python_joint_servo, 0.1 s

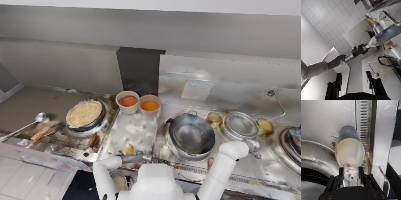R joints 123 31 131 -63 -93 49 -48, 331 -640 270, 0 0 -100, -98 18 0, 31. L joints -54 36 97 -88 79 -13 51, 272 -105 264, -25 -96 9, 51 -21 -83, 51. Camera -52 33 1324, 70 2 -71, 3 -100 0
right.servo_j([2.148, 0.549, 2.281, -1.103, -1.616, 0.855, -0.842])
right.gripper.move(0.031)
left.servo_j([-0.938, 0.624, 1.691, -1.531, 1.381, -0.232, 0.888])
left.gripper.move(0.051)

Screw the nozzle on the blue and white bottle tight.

right.servo_j([2.151, 0.545, 2.276, -1.108, -1.620, 0.857, -0.834])
right.gripper.move(0.000)
left.gripper.move(0.052)
